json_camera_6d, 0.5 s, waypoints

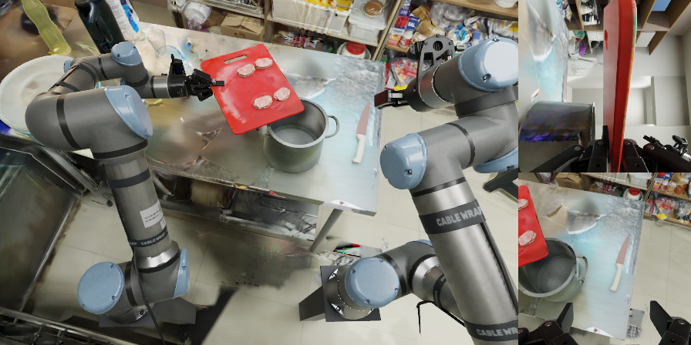R 334 -163 760, -1 -2 100, 100 -1 1, 88. L -129 -296 1063, 100 -4 1, -1 -47 -88, 9. Camera 1022, 1 -46 -89
{"right": {"position": [0.334, -0.163, 0.760], "rotation": [-0.011, -1.000, -0.023, 1.000, -0.011, 0.011], "gripper": 0.088}, "left": {"position": [-0.129, -0.296, 1.063], "rotation": [-0.041, -0.884, 0.466, -0.006, -0.466, -0.885], "gripper": 0.009}}

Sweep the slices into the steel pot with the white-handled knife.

{"right": {"position": [0.334, -0.163, 0.760], "rotation": [-0.011, -1.000, -0.023, 1.000, -0.011, 0.011], "gripper": 0.088}, "left": {"position": [-0.101, -0.316, 1.083], "rotation": [0.009, -0.887, 0.462, -0.011, -0.462, -0.887], "gripper": 0.000}}
